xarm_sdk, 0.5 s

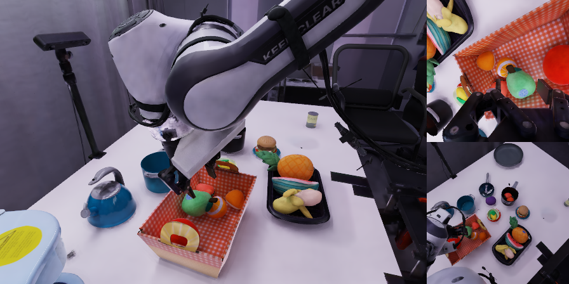R 660 107 142, -17 -27 -95, 47 83 -32, 61. Camera 505 507 494, 26 -83 -50, -95 -30 -1
arm.set_servo_cartesian([659.9, 107.0, 142.0, -161.6, -0.8, 150.3])
arm.set_gripper_position(586)

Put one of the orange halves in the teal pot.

arm.set_servo_cartesian([659.4, 102.5, 145.9, -159.6, -0.2, 149.7])
arm.set_gripper_position(581)
